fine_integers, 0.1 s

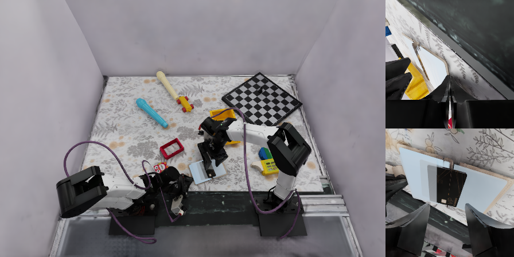R 173 -28 43, -13 30 -94, 40 -85 -33, 55. L 111 63 11, 11 -73 -67, -9 66 -74, 0. Camera -195 54 953, 53 0 -85, -1 -100 -1
17274,-2782,4333,-27416,-6051,929,5486,11123,6314,1082,-1933,28072,-12471,0

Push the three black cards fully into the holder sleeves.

16854,-2805,3686,-27415,-5908,1248,5408,11058,6431,866,-1959,28169,-12398,0
